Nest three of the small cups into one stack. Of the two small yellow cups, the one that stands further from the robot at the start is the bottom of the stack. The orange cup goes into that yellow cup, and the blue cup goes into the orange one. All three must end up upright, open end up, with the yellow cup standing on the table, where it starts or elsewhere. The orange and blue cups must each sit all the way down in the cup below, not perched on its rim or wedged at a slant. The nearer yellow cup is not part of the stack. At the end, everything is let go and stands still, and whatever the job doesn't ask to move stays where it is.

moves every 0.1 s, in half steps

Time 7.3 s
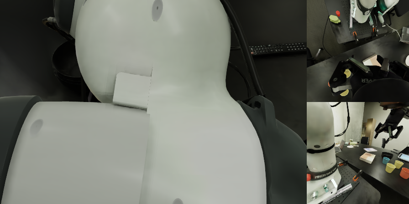C547 R487658382482595474403478486088e495557286

R512510527503500497491
R521522554508502492491
R537538591510502487484
R543544608510502487491
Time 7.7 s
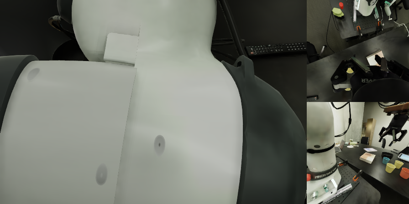C547 R492663394488597479402485487073e493557296

R550544618510502487483
R548544619511502486490
R546544615513502485483
R546548615512502484491
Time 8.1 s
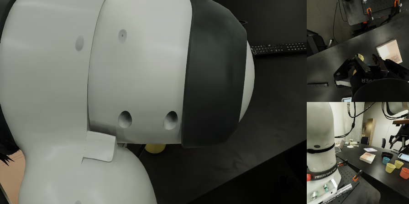C547 R502673418498599488401496487053e489559318

R547558613511502484483
R544562612511502484491
R542568606511502486484
R542572602512502488491
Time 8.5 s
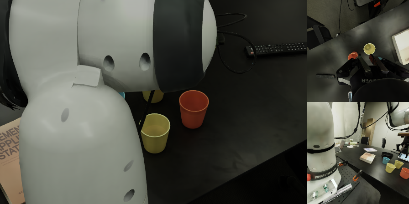C547 R511687440509600496401508489035e485568338

R537574591510502489489
R531572580509502490500
R519552559506502493500
R513540545
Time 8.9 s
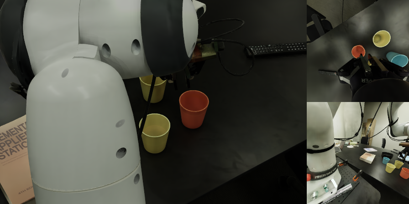C547 R517701454515599501402515491027e483578352

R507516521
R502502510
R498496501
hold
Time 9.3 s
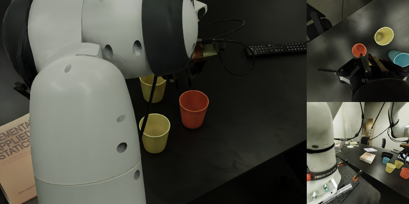C547 R518702456515599501402515491027e484580355

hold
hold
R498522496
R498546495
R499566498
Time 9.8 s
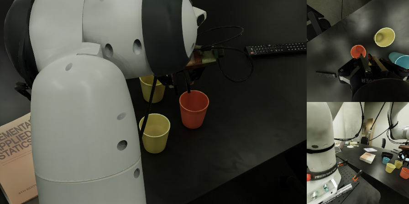C547 R518708455515599500402515491027e483582356

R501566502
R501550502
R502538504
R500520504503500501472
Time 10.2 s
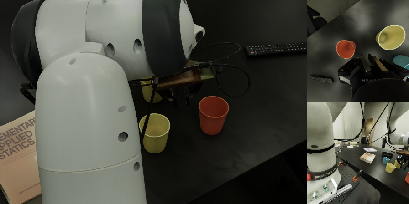C547 R518718455515599501402515491026e483587360

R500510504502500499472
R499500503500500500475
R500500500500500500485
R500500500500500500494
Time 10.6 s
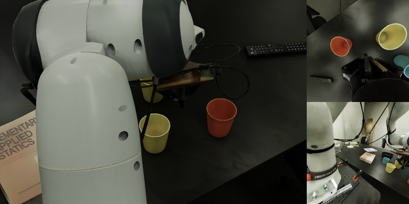C547 R517718455515599501402515491000e483587360

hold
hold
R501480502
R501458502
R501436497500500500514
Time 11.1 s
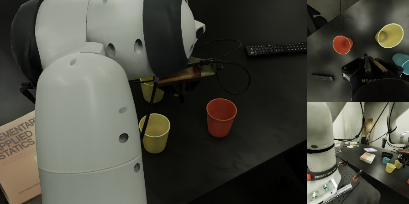C547 R518713456514599502401515491001e484585359

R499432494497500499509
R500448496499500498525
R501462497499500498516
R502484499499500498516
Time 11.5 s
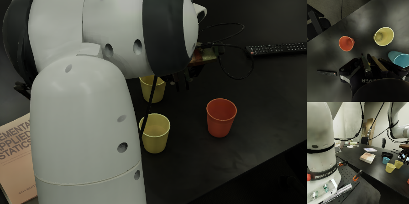C547 R517703456515599502402515491024e484580354

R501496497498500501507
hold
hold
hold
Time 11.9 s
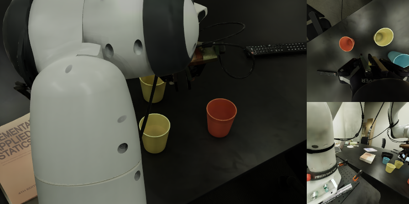C547 R518703456514599501402514491028e484580354

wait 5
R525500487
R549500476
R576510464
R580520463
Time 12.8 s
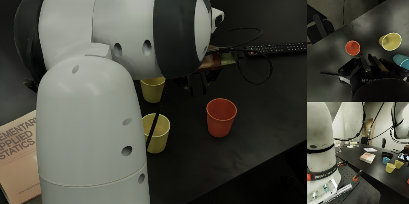C547 R529704451514599500401514491028e487580354

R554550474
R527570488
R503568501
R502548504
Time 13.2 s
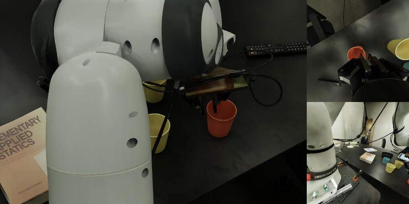C547 R534717448514599501401514491028e490584358

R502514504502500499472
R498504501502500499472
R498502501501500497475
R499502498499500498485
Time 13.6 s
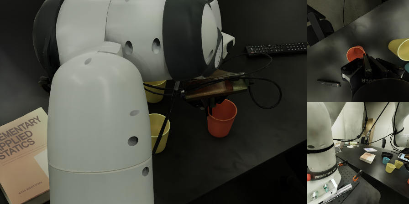C547 R534719448515599501402515491005e490585359

R502500499499500498494
hold
hold
R502472499
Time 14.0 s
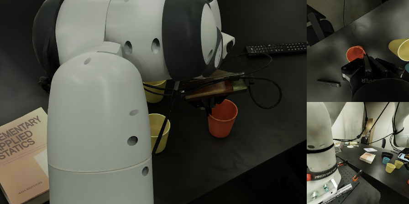C547 R535718448515599501402515490003e490584358

R500446500
R498408496
R498392495
R483398505
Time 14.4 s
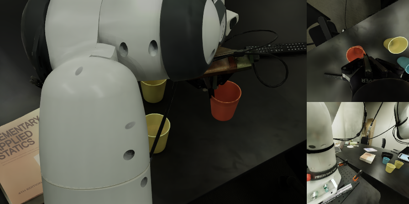C547 R534700449515599501402515491003e489578352

R465410520
R436454543
R420486557
R412510567
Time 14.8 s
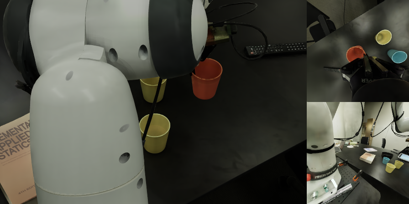C547 R520691458515599501402515490003e485577351

R414510568
R415504566
R413504565
R418506562
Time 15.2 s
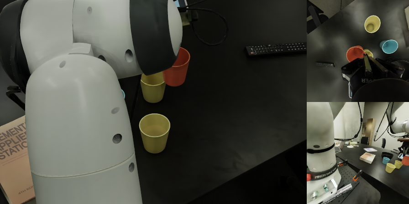C547 R502693471516599501402516490003e479586359

R426506556
R449502542
R461500530
R482500514
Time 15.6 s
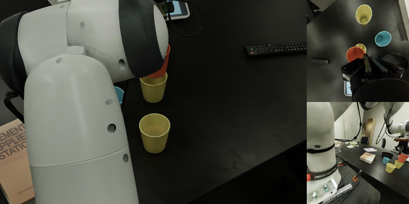C547 R491694479516599501402516490003e476593364

R495498504
hold
hold
hold
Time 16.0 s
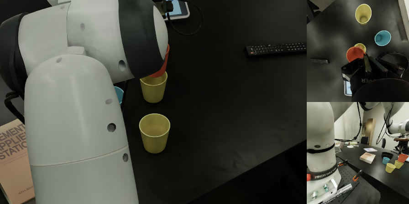C547 R491694480515599501402515491003e476594365

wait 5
R497524503
R495548504
R496568506
R501568506
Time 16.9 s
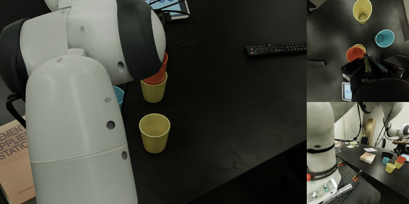C547 R490703480515599500402515490003e475597367

R502556504
R502552504
R500538504
R500524504
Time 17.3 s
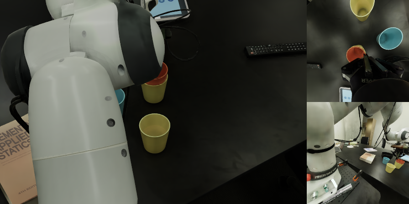C547 R491713480515599500402515490003e475602369

R500506504
hold
hold
hold
hold
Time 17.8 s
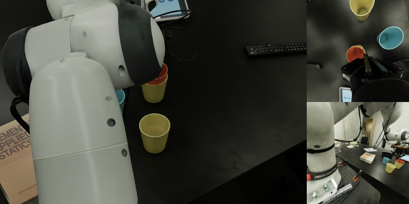C547 R491713480515599501402515491003e475602369

R501500502503500501517
R500498500503500501517
R499478498500500500515
R499456498498500501506
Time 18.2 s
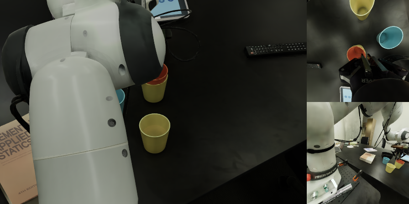C547 R490711480515599501402515491020e475600368

R474442481
R450446461
R421474439501500497506
R415494435501500497506
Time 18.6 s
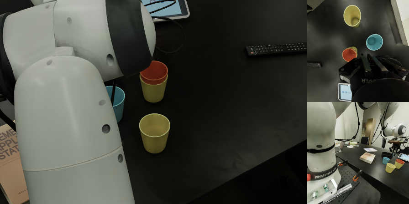C547 R478702472514599500401514491024e471591362

R424508435502500499506
R431506443
R448500457
R460500467
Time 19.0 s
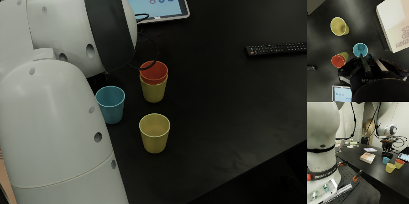C547 R464703461514599501401514491027e467584355

R485502487
R499500494
R506498499
R502498499
